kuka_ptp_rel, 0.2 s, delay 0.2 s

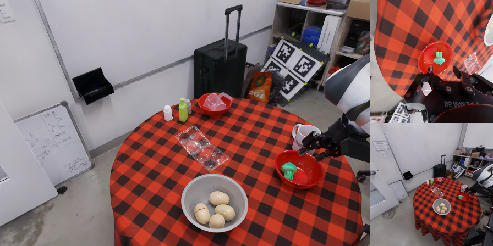R joints -78 47 51 -142 51 195 -48, 443 -185 119, 41 16 -90, 62 67 40, 67. Camera 288 468 721, 60 -50 -63, -67 -74 -4

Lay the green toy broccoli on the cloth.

PTP_REL {A1 3.49, A2 2.55, A3 -3.13, A4 3.35, A5 -0.89, A6 -1.09, A7 -1.87}
GRIP(62.2)
